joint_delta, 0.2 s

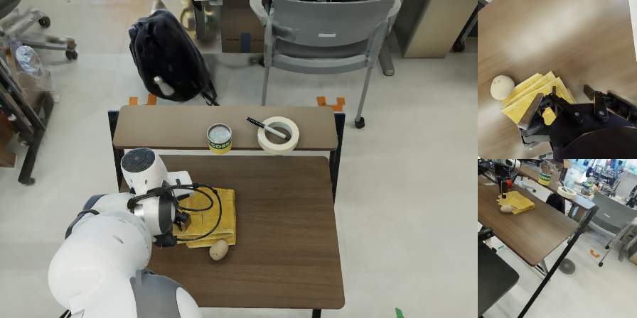R joints 34 57 -16 -90 19 144 33, 637 220 17, 0 -3 -100, 41 91 -3, 71. Camera 245 2 1034, 51 3 -86, 5 -100 -1

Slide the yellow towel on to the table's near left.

R528442521376520573508499
